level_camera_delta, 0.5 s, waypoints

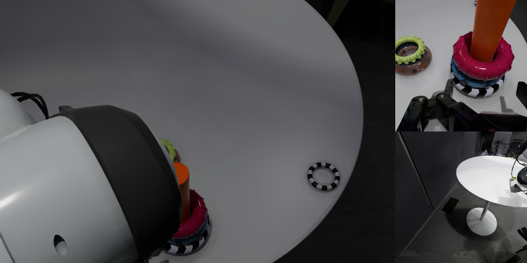R -80 889 439, 72 57 40, 48 0 -88, 88. Camera 950, 0 81 58, 100 0 0

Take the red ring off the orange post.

R532500517500500500501
